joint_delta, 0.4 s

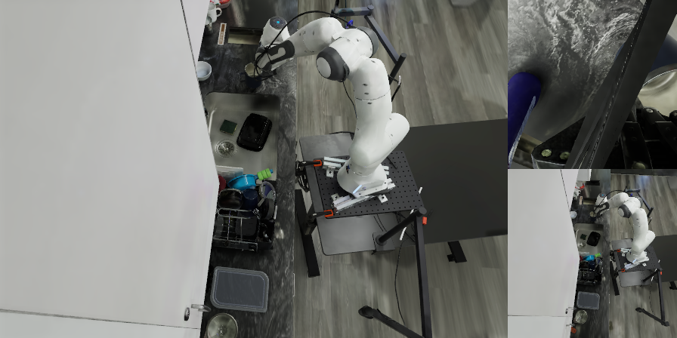R joints -57 33 -5 -106 6 157 -10, 346 -633 134, 15 -27 -95, 84 54 -2, 6. Camera 528 568 1369, -6 -45 -89, -99 11 1

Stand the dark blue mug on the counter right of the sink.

R476578501576518491502494
